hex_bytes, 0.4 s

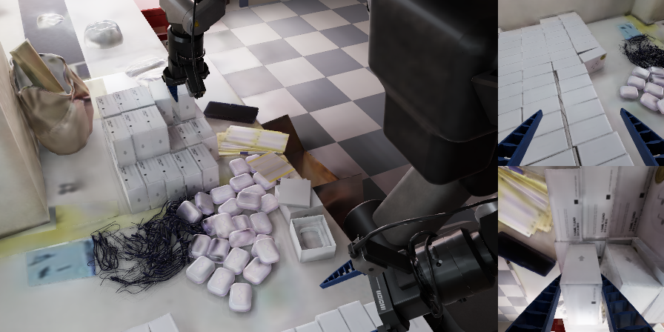R -180 708 1092, -10 97 20, -90 0 -43, 47. L 131 636 373, -81 58 -4, -4 1 100, 101. Camera 871, 0 67 75, 100 0 0

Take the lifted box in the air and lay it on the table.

8017F97F98008008009B4800800800800800800000
